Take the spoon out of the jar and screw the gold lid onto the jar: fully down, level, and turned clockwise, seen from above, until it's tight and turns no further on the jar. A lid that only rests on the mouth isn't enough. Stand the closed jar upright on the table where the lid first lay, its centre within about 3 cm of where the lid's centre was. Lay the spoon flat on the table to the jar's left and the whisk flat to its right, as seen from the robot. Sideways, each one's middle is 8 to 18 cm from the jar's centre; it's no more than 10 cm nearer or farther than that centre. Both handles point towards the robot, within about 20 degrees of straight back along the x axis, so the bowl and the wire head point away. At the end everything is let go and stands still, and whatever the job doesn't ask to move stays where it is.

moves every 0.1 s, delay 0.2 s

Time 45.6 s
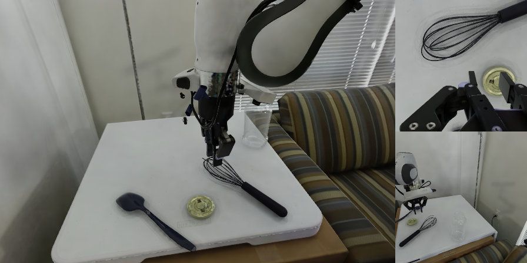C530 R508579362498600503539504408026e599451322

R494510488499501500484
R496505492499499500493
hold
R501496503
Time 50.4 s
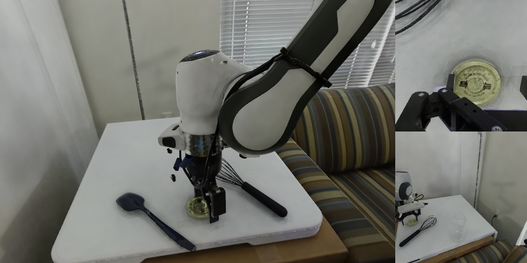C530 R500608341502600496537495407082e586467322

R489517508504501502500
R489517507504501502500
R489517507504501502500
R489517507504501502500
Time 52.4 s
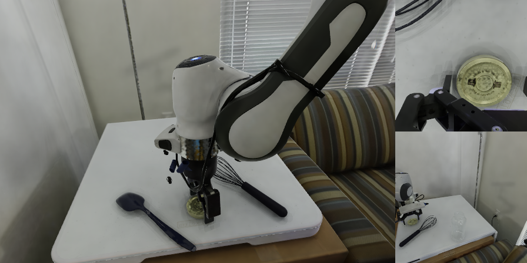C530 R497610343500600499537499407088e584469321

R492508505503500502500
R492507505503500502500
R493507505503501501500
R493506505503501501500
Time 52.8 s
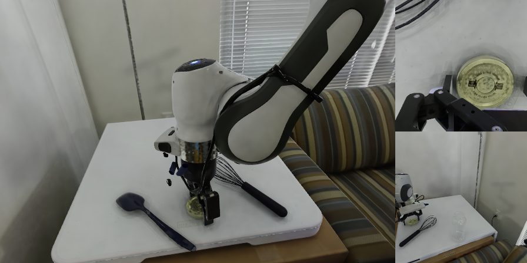C530 R497611343500600499537499407088e583470321

R494506504
R495504502
R498504501
R500505501
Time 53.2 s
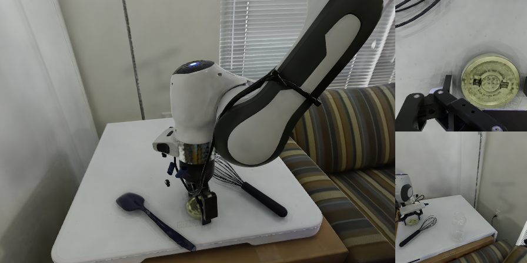C530 R495611345499600502536502407088e583471321

R501505500
R501505500
R502503500
R502502499499500500500
R504498499
R506495498498499500500
R506493497
R507491497497499499500
R507492497497499499500
R507492497497499499500
R507492497497499499500
R507492497497499499500
R507492497497499499500
R507492496497499499500
R507493495497499499500
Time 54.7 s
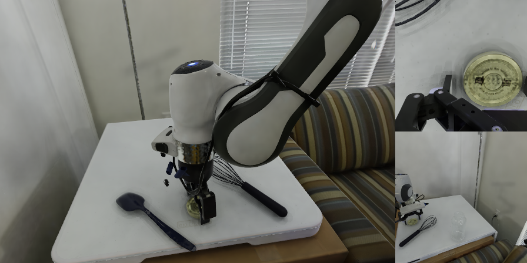C530 R495611345499600502536502407088e583471321

R506494495
R505495496
R503496497
R502497498
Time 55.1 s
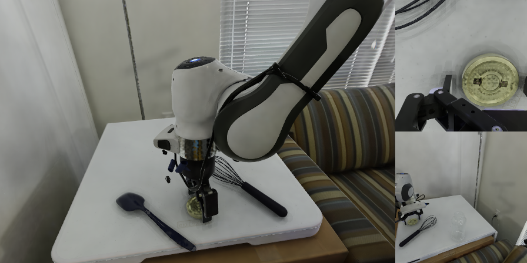C530 R496610344499600499537500407088e584470322

hold
hold
hold
R499502501
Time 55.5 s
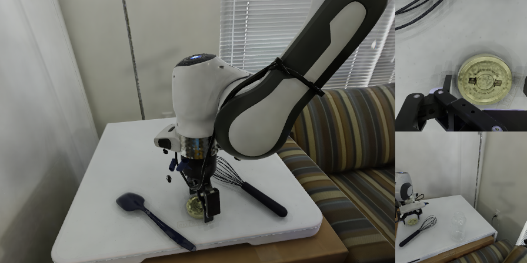C530 R497609344500600499537499407088e585469321

R499502502
R499502502
R499501502
R499501502
R499502502
R499501502
R499501501
R499501501
R498501501
R498501501
R498502501
R497503502
R497502502
R496502501
R496503501500500500460
R497503500500500500460
R497503500500500500460
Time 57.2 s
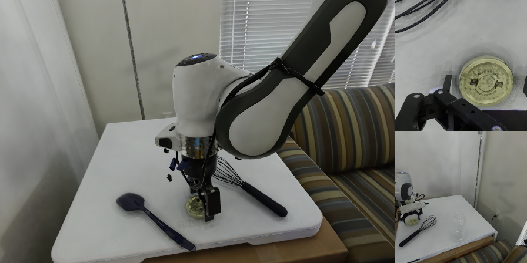C530 R497609344500600499537499407086e585469321

R497503500500500500460
R497503500500500500460
R498503500500500500460
R499503500500500500460
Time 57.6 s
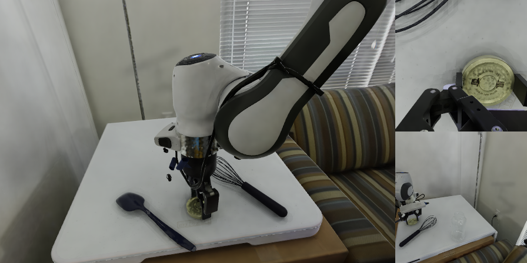C530 R497608344500600499537500407065e584469321

R500503499500500500460
R500503499
R500503499
R500503499
R500503499
R500498499
R500492500500499500490
R503479503500496500490
R506466507500494500490
R513449515500491500490
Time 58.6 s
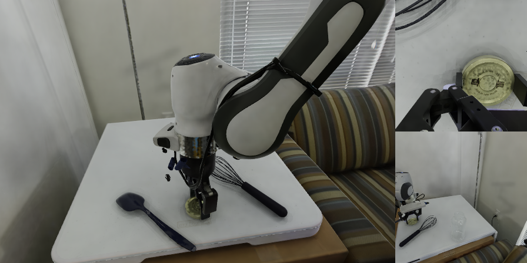C530 R496608345500600500538500407065e585468321

R521436522500489500490
R531430529499486500490
R540430532499485499490
R545433533499484499490
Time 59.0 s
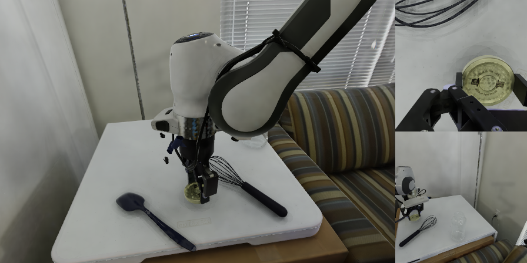C530 R497596352499600500546501411065e589463322

R546435532500484499490
R546437530500483499490
R545439528500483499490
R545444528500483499490
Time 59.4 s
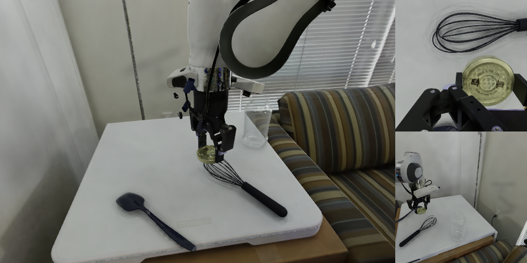C530 R506579366499600500559500419065e599453323

R545449529500483499490
R544460529500484499490
R542470528500484499490
R535479521500487499490
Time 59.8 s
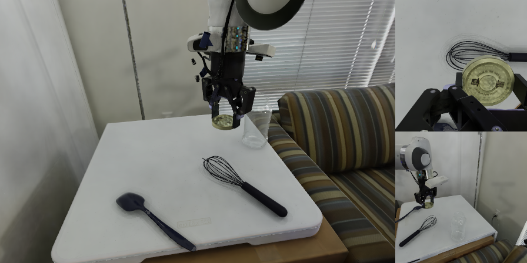C530 R516565378499600500571500430065e608447323

R533483522500487500490
R532485524500487500490
R529485522500488500490
R530485525500488500490
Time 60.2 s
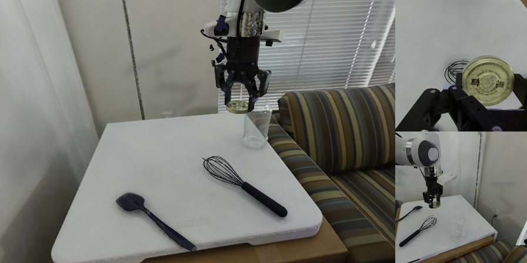C530 R525561387499600500580500440065e614445324

R528485525499489500490
R526486523499489500490
R518488516499492500490
R514490513499493500490
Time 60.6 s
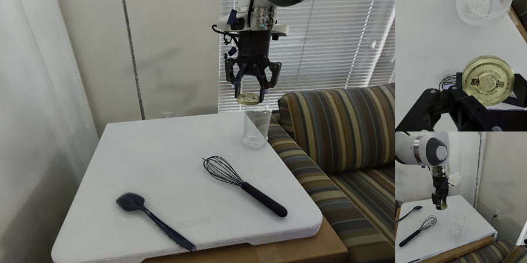C530 R533559396500600500586500449065e617445326

R511492511499494500490
R511493510499494501490
R511493510499495501490
R511494509499496501490
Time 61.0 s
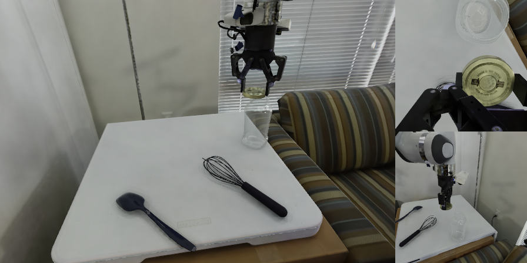C530 R537558400500600500589500455065e619445327

R509494507499497501490
R508494506499497501490
R507494506499497500490
R508494506499497500490
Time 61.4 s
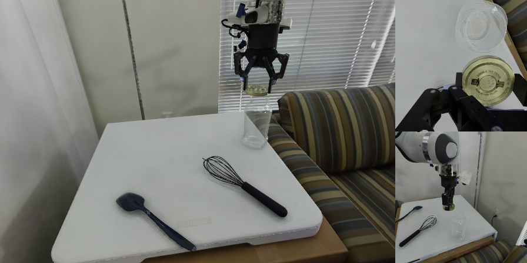C530 R539557403500600500591500458065e620446327

R506494504
R505494503
R505495501
R504495500
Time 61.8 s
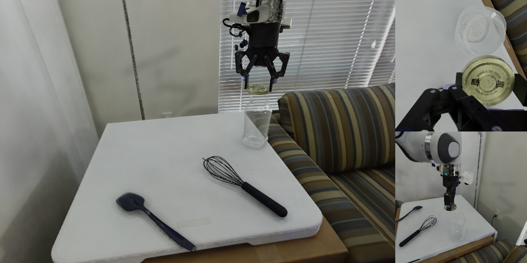C530 R540557405500600499591499459065e620447328

R504495500
R504495500
R504495500
R503496500
R502498500
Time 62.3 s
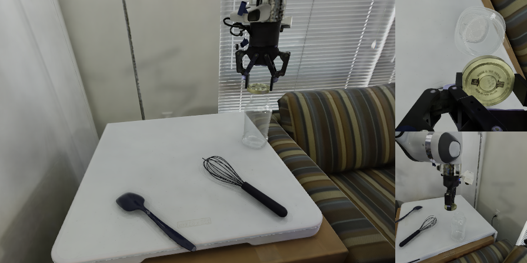C530 R541556405500600499591500460065e621447328

hold
hold
hold
hold
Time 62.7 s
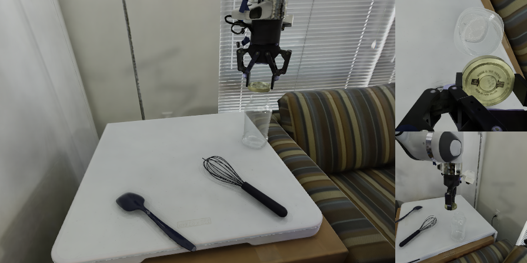C530 R541556405500600498592500460065e622446328

R502501500
hold
hold
hold
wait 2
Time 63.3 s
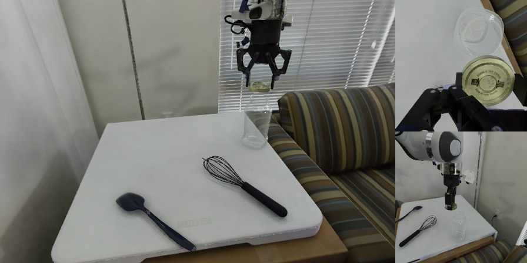C530 R541556405500600499592499460065e622447328

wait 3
R501501503501499500490
R502502506
R505506514501498501490
R508509522500496501490
R508514528500495501490
R506517530500495501490
R502516526500496502490
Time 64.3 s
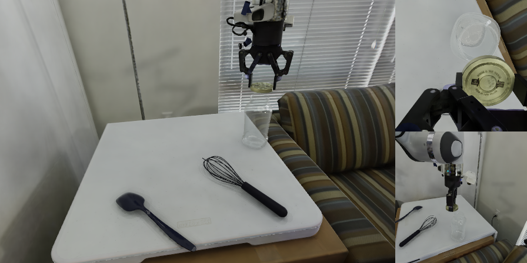C530 R544557408501600500593499463065e622448329

R498517521500496502490
R496516518500497502490
R495513515500497502490
R494512513
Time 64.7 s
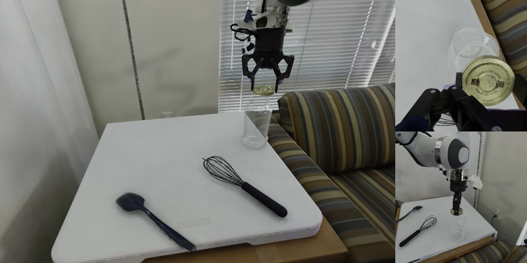C530 R547562412501600499594499465065e622451332

R494512512
R493511511
R493511510
R493512510
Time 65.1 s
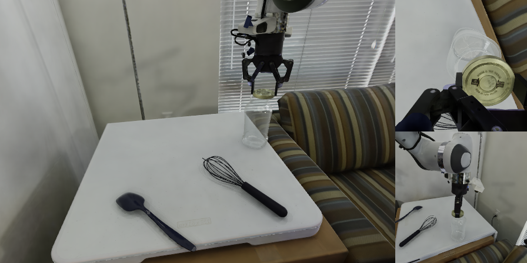C530 R547565413501600498594499466065e622453333

R494512508
R494513507
R495513507
R496512506
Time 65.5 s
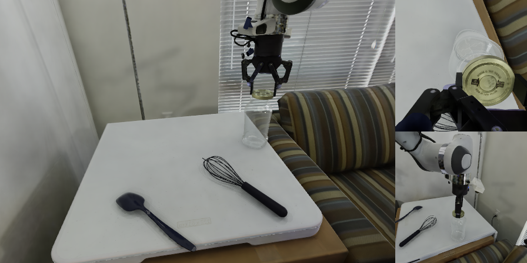C530 R546565414500600499594500466065e622454334

R496512506
R496512505
R496512505
R497512504
R498511502
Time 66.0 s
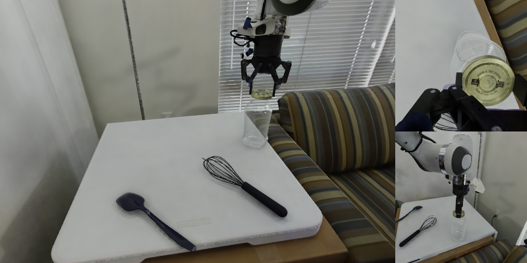C530 R546565415499600500594501466065e622455334

R499510502
R498504503
R497499504
R498499503
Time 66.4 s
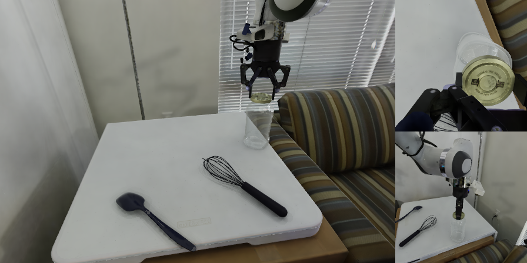C530 R546568415500600499594500467065e621456335

R498499503
R498499502
R498499502
R498499501
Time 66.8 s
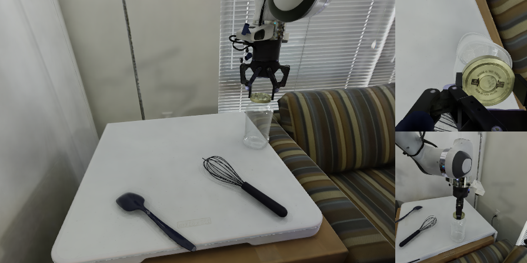C530 R546568415500600499595500467065e621456335

hold
hold
hold
hold
